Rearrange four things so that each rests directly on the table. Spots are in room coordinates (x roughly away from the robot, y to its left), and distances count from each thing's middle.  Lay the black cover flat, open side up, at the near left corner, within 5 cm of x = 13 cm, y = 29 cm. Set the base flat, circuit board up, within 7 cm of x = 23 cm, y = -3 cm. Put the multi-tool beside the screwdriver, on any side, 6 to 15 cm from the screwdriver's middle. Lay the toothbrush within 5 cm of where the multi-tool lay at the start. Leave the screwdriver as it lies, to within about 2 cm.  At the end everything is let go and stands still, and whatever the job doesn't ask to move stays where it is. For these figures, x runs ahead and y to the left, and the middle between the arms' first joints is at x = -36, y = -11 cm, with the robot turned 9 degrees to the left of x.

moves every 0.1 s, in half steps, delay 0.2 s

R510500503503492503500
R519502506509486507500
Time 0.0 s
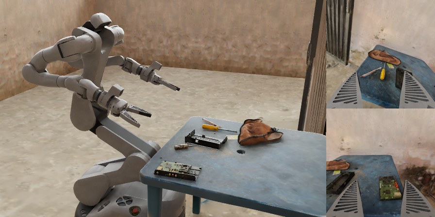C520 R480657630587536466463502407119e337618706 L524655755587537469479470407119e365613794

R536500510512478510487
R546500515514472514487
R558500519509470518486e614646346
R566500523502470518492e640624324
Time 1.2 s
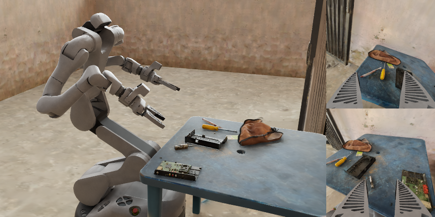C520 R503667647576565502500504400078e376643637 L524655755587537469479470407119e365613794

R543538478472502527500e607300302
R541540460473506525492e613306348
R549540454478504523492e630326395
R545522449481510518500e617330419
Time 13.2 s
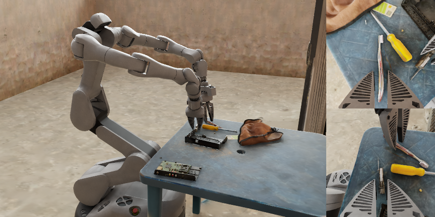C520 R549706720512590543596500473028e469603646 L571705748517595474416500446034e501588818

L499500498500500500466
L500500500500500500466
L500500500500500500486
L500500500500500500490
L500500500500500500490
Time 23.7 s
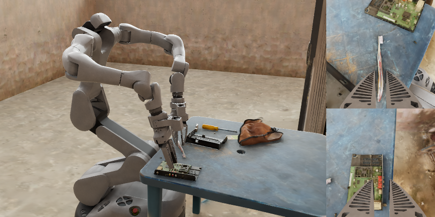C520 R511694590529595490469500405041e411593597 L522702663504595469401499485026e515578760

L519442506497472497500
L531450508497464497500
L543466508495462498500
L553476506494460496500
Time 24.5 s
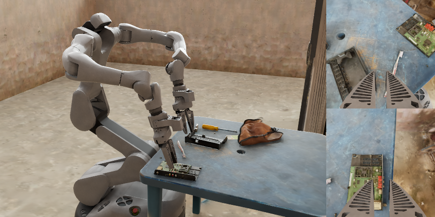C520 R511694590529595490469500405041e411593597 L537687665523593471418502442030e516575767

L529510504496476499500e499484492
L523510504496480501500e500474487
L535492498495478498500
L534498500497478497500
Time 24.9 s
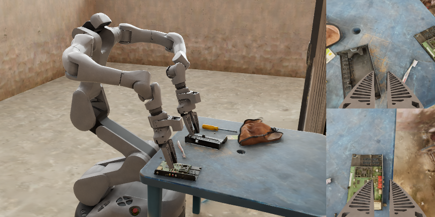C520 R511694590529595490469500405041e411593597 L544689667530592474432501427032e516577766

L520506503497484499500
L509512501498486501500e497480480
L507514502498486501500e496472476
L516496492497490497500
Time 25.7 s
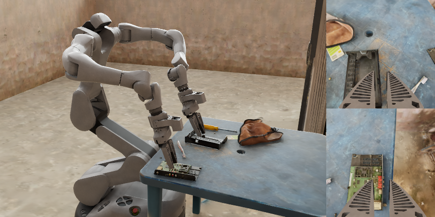C520 R511694590529595490469500405041e411593597 L552690667537590477447500415032e515572761

L511492490497494497500
L505492492
Le498490494
Le498490494
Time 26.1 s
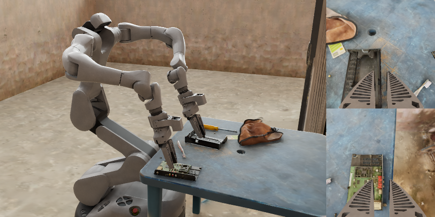C520 R511694590529595490469500405041e411593597 L553692667539590479451500413032e514569758

L501496496
hold
hold
hold
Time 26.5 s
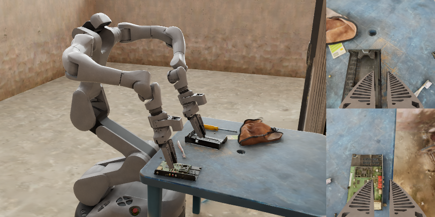C520 R511694590529595490469500405041e411593597 L553692667539590479452500413032e514569757

hold
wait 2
L501526502
L500550500
L500554500
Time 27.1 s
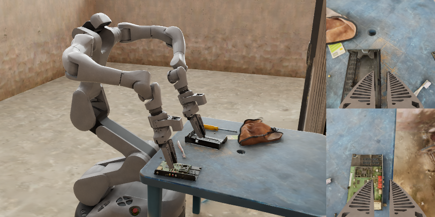C520 R511694590529595490469500405041e411593597 L553693667538590479452500412032e514570756

L497546499e493512475
L500530500e493498475
L502510493
L504500494
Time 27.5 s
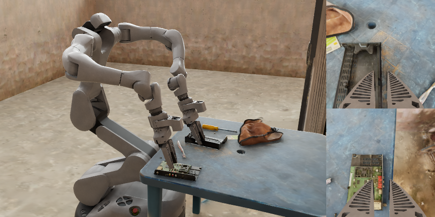C520 R511694590529595490469500405041e411593597 L552703668538590479451500413032e513573754

L502502499
L500502500500500500468e496490489
L500502500500500500468e496490489
L504494494499500498488
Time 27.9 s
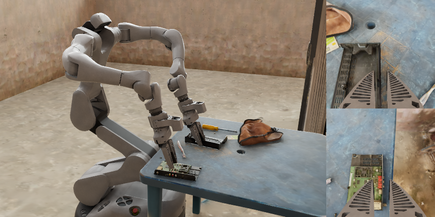C520 R511694590529595490469500405041e411593597 L552704668538590479451500413012e513572752

L503496497
hold
hold
L500478500
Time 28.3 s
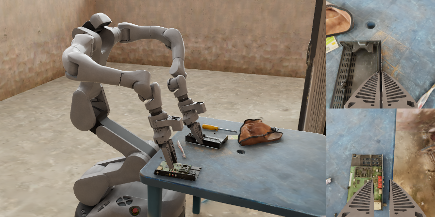C520 R511694590529595490469500405041e411593597 L553703667538590479452500412002e512570751

L500452500
L502434499
L501430502
L501456502e495458504
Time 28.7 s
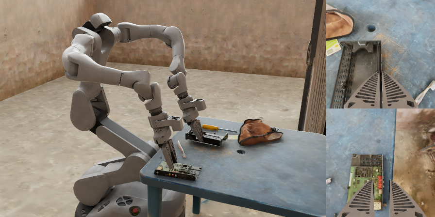C520 R511694590529595490469500405041e411593597 L553696667539590479452500412002e512567752

L501482502e495476498
L499494498
L497498497
L497498497
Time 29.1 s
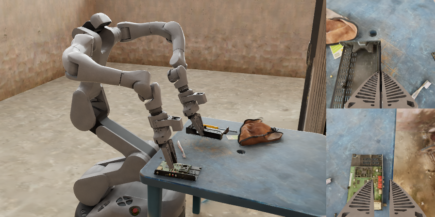C520 R511694590529595490469500405041e411593597 L553691668539590479452501413002e512562753

L497498497
hold
hold
hold
hold
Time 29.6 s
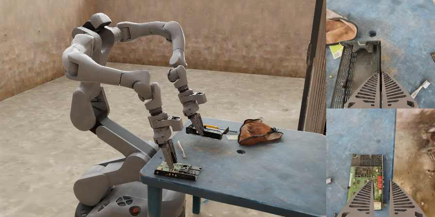C520 R511694590529595490469500405041e411593597 L553691667538590479452500413002e512561755

L506500528
L511498553
L523496570500496500498
L526494571
L525494574e503474550
L518494551e498474529
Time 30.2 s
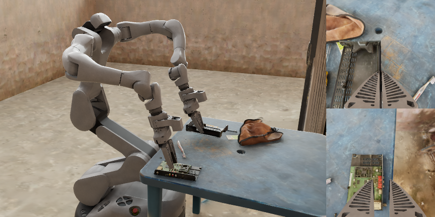C520 R511694590529595490469500405041e411593597 L555691679538590479453500412002e513559762

L521488546499496496498
L519492559
L522494573
L518492551500498500498
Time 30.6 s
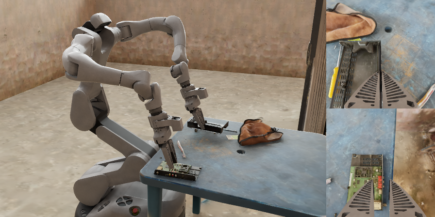C520 R511694590529595490469500405041e411593597 L557691691538590480454500411002e514555770

L517494551
L516496562500498500498
L519496576
L515496552499498498498
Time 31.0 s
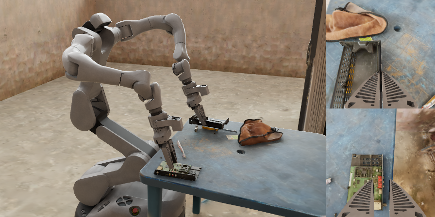C520 R511694590529595490469500405041e411593597 L561690702539590480456500410002e513553779

L515496552
L516496562502498499498
L520494573502496499498
L514494550
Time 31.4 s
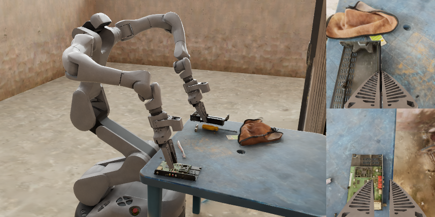C520 R511694590529595490469500405041e411593597 L563689714539590481457500410002e512552789

L514496550
L515498565500498500498
L519498576
L514496550
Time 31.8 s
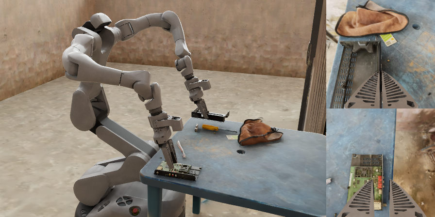C520 R511694590529595490469500405041e411593597 L566689726539590482459500409002e509551797

L512516540e491520533
L511534543502498499498e497532527
L504546547
L503538537
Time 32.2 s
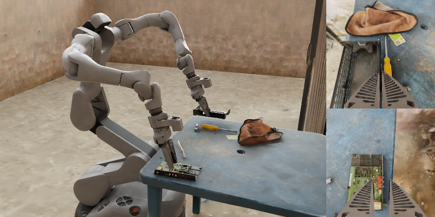C520 R511694590529595490469500405041e411593597 L569691735540590482460500408002e507553804

L501526525
L501524515
L501526508
L500526506
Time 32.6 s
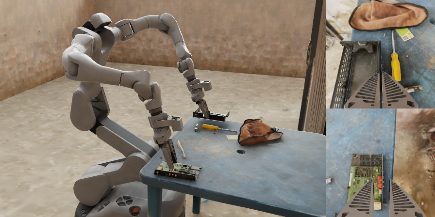C520 R511694590529595490469500405041e411593597 L569696739540590483460500408002e507556806

L499522504
L499518504
L501516504
L501516504
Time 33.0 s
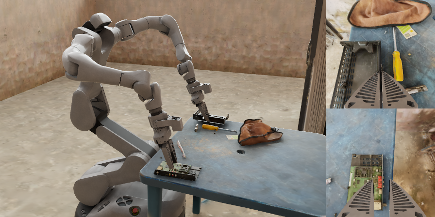C520 R511694590529595490469500405041e411593597 L569700740540590483461500408002e508558805

L501516504
L501514504
L501508504
L501504504
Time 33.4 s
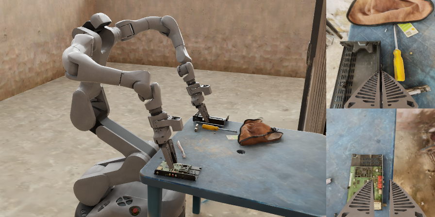C520 R511694590529595490469500405041e411593597 L569703740540590483461500408002e509560804

L503504501
L501504502
L501502502
hold
hold
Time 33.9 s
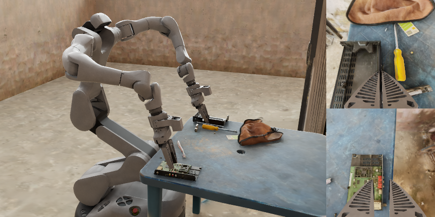C520 R511694590529595490469500405041e411593597 L569703740540590483460500408002e509560804

hold
R500516500 L501500502500500500519
R502532499 L501500502500500500519
R499536498 L500500500500500500515
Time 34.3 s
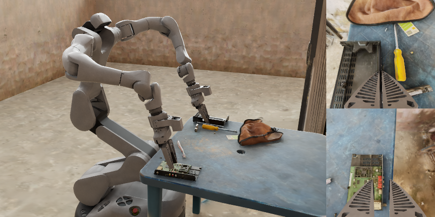C520 R511694590530595490469500405041e411593598 L569703740540590483460500408006e509560804

R500526500
R500522500
R500520500
R498518501
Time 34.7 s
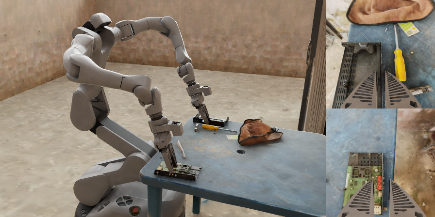C520 R511700590530595490469500405041e411595598 L570703740540590483460500408020e509560804

R500514500
R499514498
R499510498
R498510501
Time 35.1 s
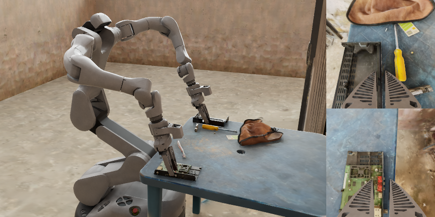C520 R511703590530595490469500405041e412596598 L570703740540590483460500408020e509560804

R500510500
R500510500
R500506500
hold
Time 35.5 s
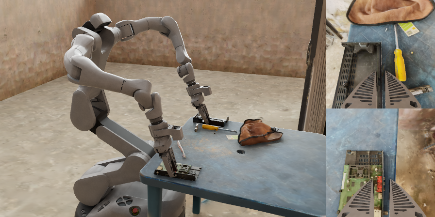C520 R511704590530595490469500405041e412597598 L570703740540590483460500408020e509560804

hold
hold
R499500498500500500460
R500500500500500500460
R500500500500500500479
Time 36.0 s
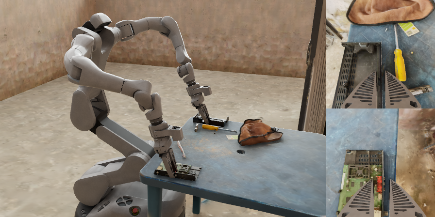C520 R511705590530595490469500405022e412597598 L570703740540590483460500408020e509560804

R500500500500500500480
R500500500500500500480
hold
R500478500 L500468500
R500456500 L500436500
R500454500 L503430501
R506464498 L503446501
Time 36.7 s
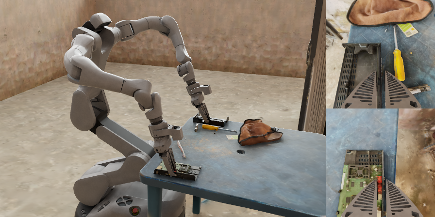C520 R510702590529595490469500405021e412596598 L569698740540590483460500408020e508558805

R504474499 L501460502e484488525
R504476499 L499468503e485494523
R503478501 L497476503
R504482501 L497480503
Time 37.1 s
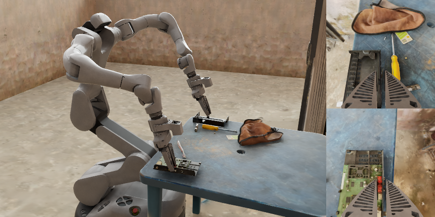C520 R511697590529595490469500405021e411594598 L570689740540590483460500408020e504554809

R504484501 L500482500
R504486499 L498484501
R504486499 L498486501
R503486501 L498486501
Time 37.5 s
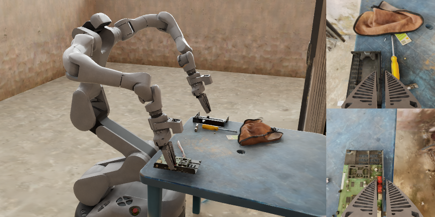C520 R511696590529595490469500405021e411594598 L570686740540590483460501408020e503553811

R502486499 L498486501
R503488501 L500488500
R504490501 L500492500
R504490501 L498496501
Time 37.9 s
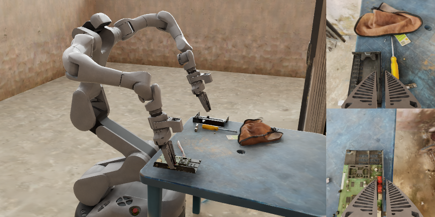C520 R510695590529595490469500405021e411593598 L570684740540590483460500408020e502552812

R504490501
R504492501
R502496499
hold
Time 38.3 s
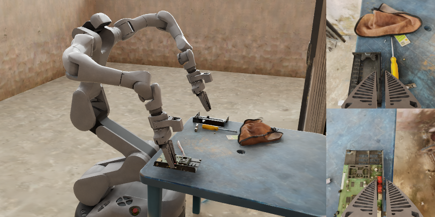C520 R511694590529595490469500405021e411593598 L570683740540590483460500408020e502551812

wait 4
R515498522500496500490
R531498544500492500490
R544498563500488500490
R549498565499486498490
R549498565499488498490
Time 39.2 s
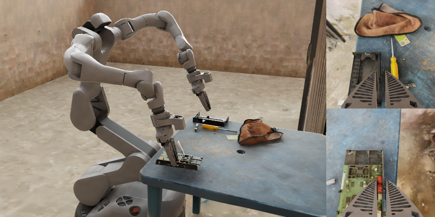C520 R515693597529595492473500404021e415593598 L570683740540590483460500408020e502551812

R535498545499492498490
R537496548502492499490
R543496555500490500490
R547498566500486500490e550518520
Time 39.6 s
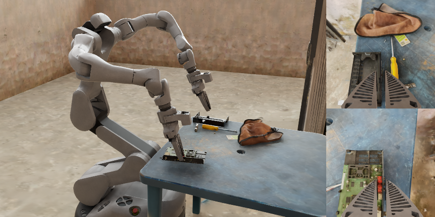C520 R522693606530595494479500402021e423595600 L570683740540590483460500408020e502551812

R533500550500490500490e535518515
R521512548501490502490
R533508556501488502490
R543502565500488500490
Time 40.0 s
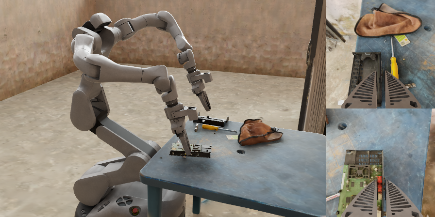C520 R530692616531595496486500401021e431596603 L570683740540590483460500408020e502551812

R532500548500490500490
R532500548500490500490
R538500557498488501490
R543500565498488501490
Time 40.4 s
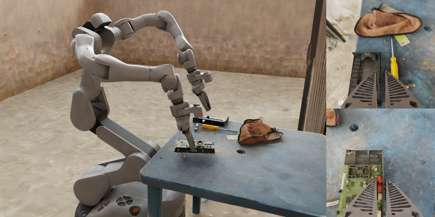C520 R537692626531595498492501400021e439597607 L570683740540590483460500408020e502551812

R530504547498490501490
R529504545500490500490
R535504555500488500490
R543502565498488501490
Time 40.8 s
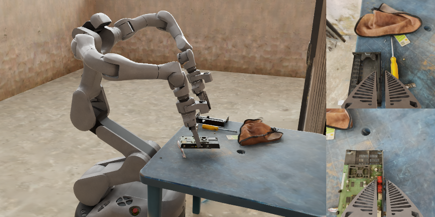C520 R545691636531595500499501400021e447597613 L570683740540590483460500408020e502551812

R530502549498490501490
R526518544500490500490
R525532540500492500490
R522536543498492501490
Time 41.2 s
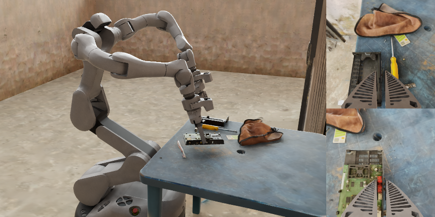C520 R552692646532595502506500400021e455598619 L570683740540590483460500408020e502551812

R519532536498494501490
R513522525
R505524513
R500528506
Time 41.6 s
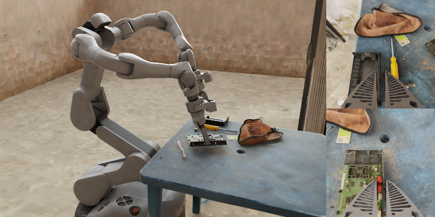C520 R556696652531595503509500400021e459599625 L570683740540590483460500408020e502551812

R499530504
R499526504
R499520504
R499518504
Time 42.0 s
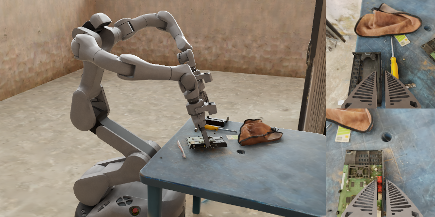C520 R556700653531595503509500400021e459601626 L570683740540590483460500408020e502551812

R501518504
R501520502
R499518503
R499514503
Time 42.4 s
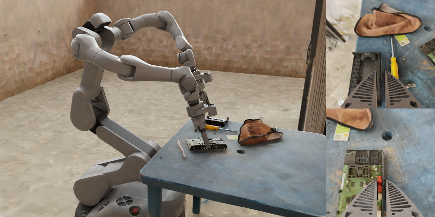C520 R557703653531595503509500400021e459602627 L570683740540590483460500408020e502551812

R499510503
R501506502
R499506503
R499506503
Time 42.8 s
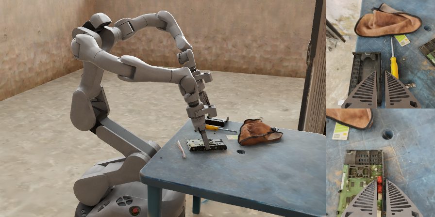C520 R556704653531595503509500400021e459603627 L570683740540590483460500408020e502551812

R499506503
R500504500
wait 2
R500502500500498500517
R500502500500498500517
R500500500500500500516
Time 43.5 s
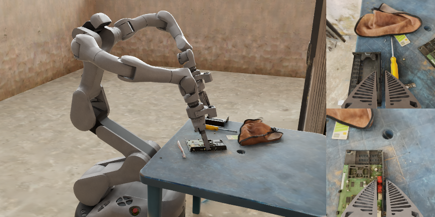C520 R556704654531595503510500400022e459603627 L570683740540590483460500408020e502551812

hold
hold
hold
hold
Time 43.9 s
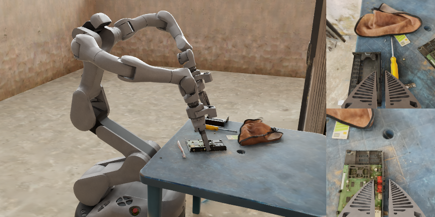C520 R556704653531595503510500401036e459602627 L570683740540590483460500408020e502551812

R500482500
R500464500
R499430496
R498406494
R484398478
R468400465
